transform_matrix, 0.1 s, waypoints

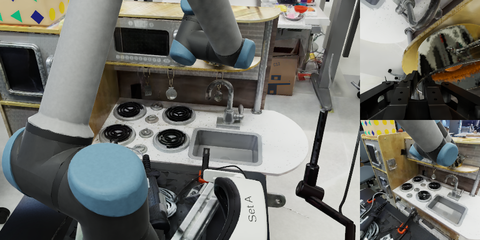R 736 -154 311, 59 -37 -72, 64 75 14, 9. Camera -378 -181 786, 81 15 -56, 18 -98 0
matrix: -0.491 0.643 0.587 0.736 0.543 0.753 -0.371 -0.154 -0.681 0.137 -0.719 0.311; gripper: 0.009

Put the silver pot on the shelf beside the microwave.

matrix: -0.500 0.629 0.595 0.742 0.535 0.765 -0.359 -0.153 -0.681 0.139 -0.719 0.308; gripper: 0.000
